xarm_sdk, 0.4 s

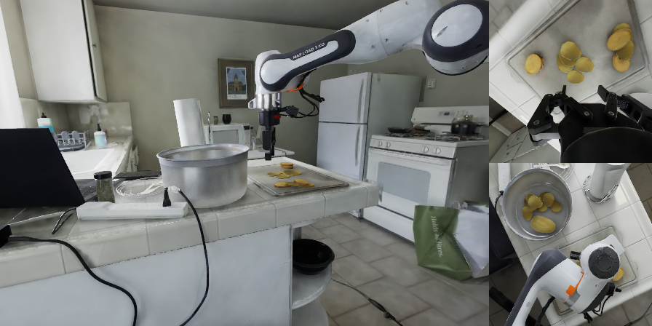R 755 -8 75, 0 -2 -100, -48 88 -2, 77. Camera 219 692 243, 67 -71 -21, -73 -68 -3
arm.set_servo_cartesian([755.2, -8.1, 75.4, -178.9, -0.8, -151.1])
arm.set_gripper_position(749)

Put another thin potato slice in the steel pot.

arm.set_servo_cartesian([754.0, -16.4, 54.9, -180.1, -0.1, -151.3])
arm.set_gripper_position(748)
